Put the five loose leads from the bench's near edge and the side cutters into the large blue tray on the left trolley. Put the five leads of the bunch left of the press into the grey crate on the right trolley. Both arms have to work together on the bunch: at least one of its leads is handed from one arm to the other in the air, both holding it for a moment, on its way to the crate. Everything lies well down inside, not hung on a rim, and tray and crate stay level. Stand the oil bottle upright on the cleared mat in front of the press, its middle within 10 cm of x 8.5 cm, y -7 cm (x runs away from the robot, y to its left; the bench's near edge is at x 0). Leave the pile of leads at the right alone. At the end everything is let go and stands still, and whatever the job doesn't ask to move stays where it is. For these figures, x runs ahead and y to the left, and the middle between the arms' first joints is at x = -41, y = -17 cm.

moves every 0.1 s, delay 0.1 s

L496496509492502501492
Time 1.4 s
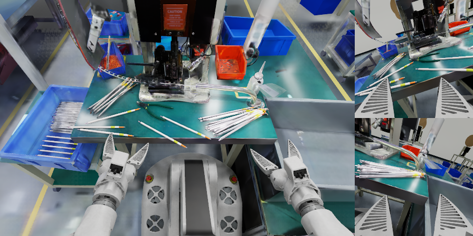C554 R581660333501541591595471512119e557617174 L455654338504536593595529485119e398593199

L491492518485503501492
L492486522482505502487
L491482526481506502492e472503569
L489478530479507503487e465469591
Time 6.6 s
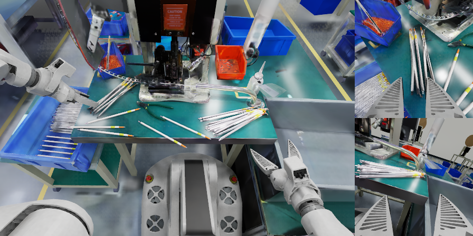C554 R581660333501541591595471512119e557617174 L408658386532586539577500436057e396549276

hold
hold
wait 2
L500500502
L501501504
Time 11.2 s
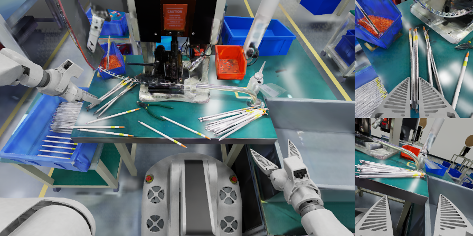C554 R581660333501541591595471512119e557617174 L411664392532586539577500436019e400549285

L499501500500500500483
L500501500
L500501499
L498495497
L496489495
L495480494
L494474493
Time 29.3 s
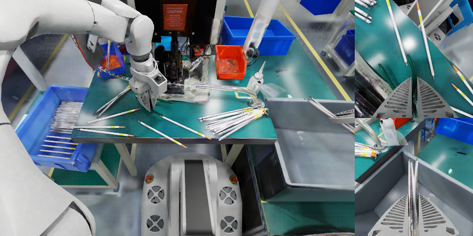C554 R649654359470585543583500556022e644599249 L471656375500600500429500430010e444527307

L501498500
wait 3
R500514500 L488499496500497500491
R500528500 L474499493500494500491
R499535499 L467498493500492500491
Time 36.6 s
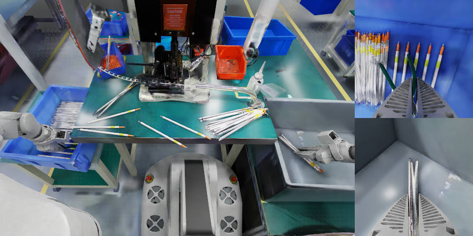C554 R648725359470585543583500556022e630630253 L355722365490597523506524403010e403580298

R499501499500500500516 L500500500500500500520
hold
hold
hold
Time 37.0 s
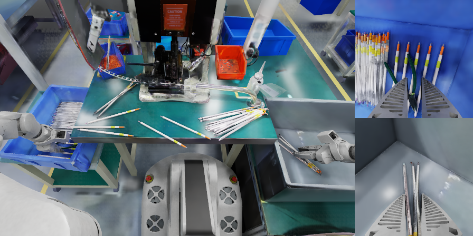C554 R648725359471585543583500556038e631630253 L355722365490597523506524403033e403580297

hold
R499481500501499500500 L502482501499497498500
R498462500501497499500 L505464502497494495500
R499452496501495497500 L505448506497492494506
R498448493500494497500 L505443507497492494506
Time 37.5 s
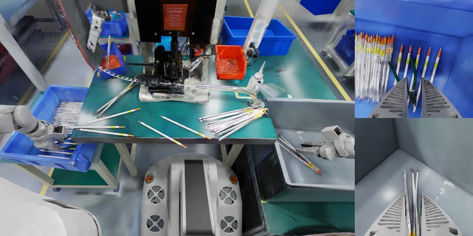C554 R648714361470584545581498558038e634626250 L357713364493598519511519403034e402575296

R497449490499494498505 L506440508498491494506
R497449491500494498505e510480491 L507439508498491493500
R496450492500494497500e507484493 L507439508497491493505
R496452492499495497500 L504440507497491494500
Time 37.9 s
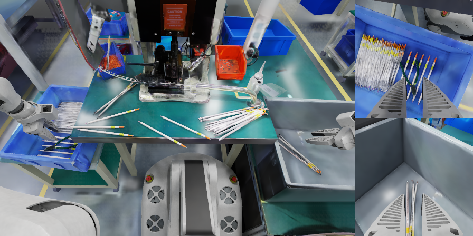C554 R647690361469584546577493564041e639616245 L360690366501599513524512404040e400564293

R497450493499495498500 L505441507497491494505
R498449494500495498500 L506441507496490494500
R497448495501495497505 L510450507497491494500
R496448496501494497505 L514460507499491494500
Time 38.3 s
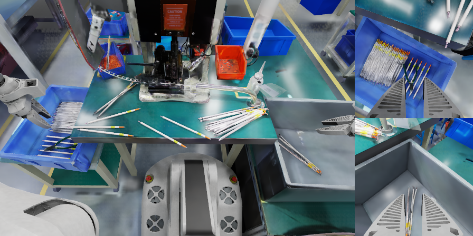C554 R646667360468584545572490569043e642609245 L364667368510599508537504407045e403557295

R492457496500495498500 L518472506500491495500
R490464498500495498500 L521479508501492496500
R490476498500496499500 L520486506502494496500
R483483498499496499500 L523491506503493495500
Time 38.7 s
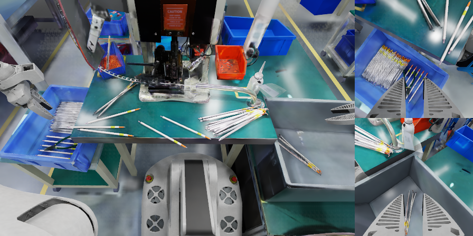C554 R643649359468584544566487574046e643603247 L372657371516598510547501412045e404551293

R476483498499495499500 L529493507504491494500e493486480
R468487498499494499500 L534495508504491494500
R465494497498494500500 L535492511505491495500
R464496499499495500500 L536496509505491494500
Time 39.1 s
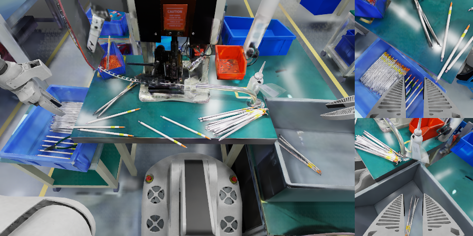C554 R633643359465584541561486578046e644598247 L383656373521596517557502418045e401547286

R465497500500495500500 L536498507504491494500
R465498500500495500500 L535498506504491494500
R465498501500496500500 L535499506504491494500
R464498501500496500500 L535499507504491494500
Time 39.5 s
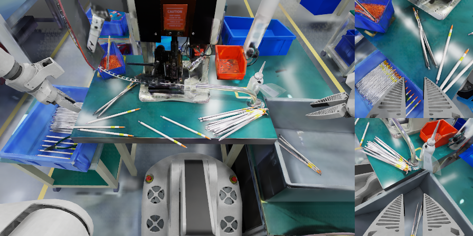C554 R620642359462584539556487582046e644597248 L396655377525594525565502424045e398546278

R465498501499495500500 L534499506504491495500
R480498501499497500500 L521500502502495497500
R483497502500498499500 L519500501502496497500
R480498501500498500500 L520501504503495496500
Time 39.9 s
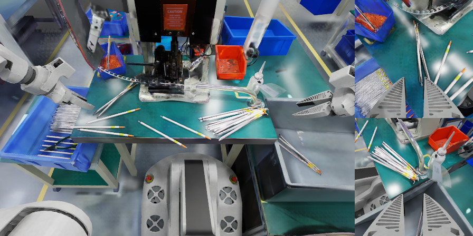C554 R607641360460584536551488585046e644594251 L408655380529590533574501432045e394549272

R479499500500497500500 L521501503502495496500
R488497502 L513501501501497498500
R490493504502499500500 L508504499500498499500
R490495503501499500500 L507506499500498499500
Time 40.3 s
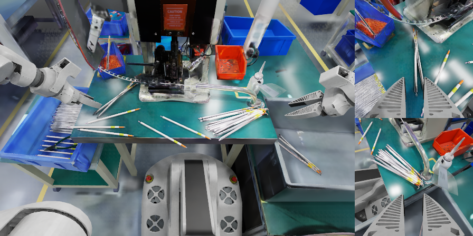C554 R600642359459584534548488587046e644594253 L415655381530588538577501437045e393551270

R490497501 L507507499500498499500
R492492504501499500500 L506507498e501497501
R493497502 L505506498500499499500e502496501
R494491504502499500500 L504498503
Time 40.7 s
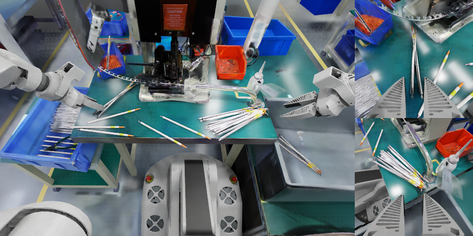C554 R596643359458585533547489588046e644595255 L417658381531587538579499439045e393552270

R495495501 L504497503
R495498500 L505501501500499499500
R495499501500499500500 L504502500
R497499501 L503503499
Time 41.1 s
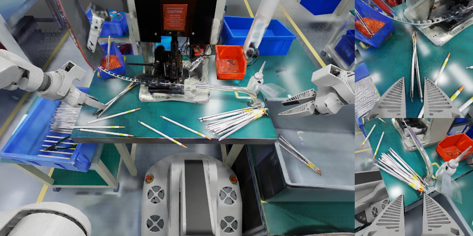C554 R594641360458584534546488588046e644595255 L418657382531586540580500439045e393551270

R499494503 L502503499
R500497500 L501502498
hold
hold
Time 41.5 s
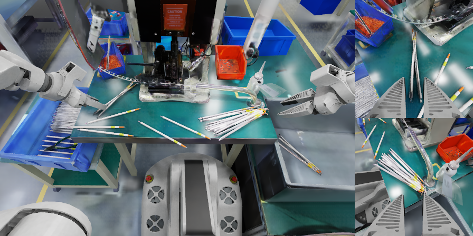C554 R593641360457584533545488588046e644595256 L419658382531586540580499440045e393551270

hold
hold
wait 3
L501502501
L502503502
